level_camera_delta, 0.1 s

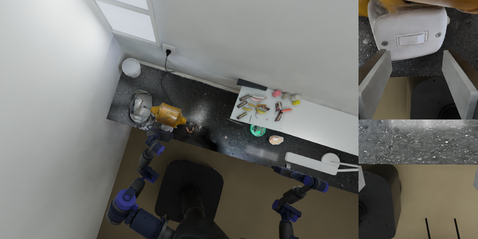R 700 1420 -229, 0 100 4, 96 1 -29, 90. L -88 1417 33, 23 95 19, 95 -18 -25, 40. Camera 1512, 0 100 8, 100 0 0

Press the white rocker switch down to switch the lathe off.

L498507504502500498460
